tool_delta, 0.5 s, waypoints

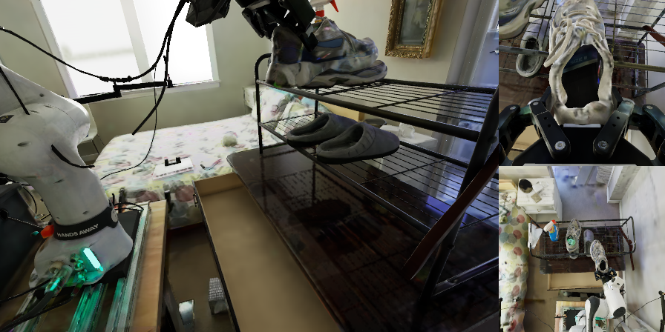R 89 6 494, 59 75 30, 45 -1 -89, 77. Camera 444, -4 44 90, 100 9 0

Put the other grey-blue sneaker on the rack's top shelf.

R609485616491500512460
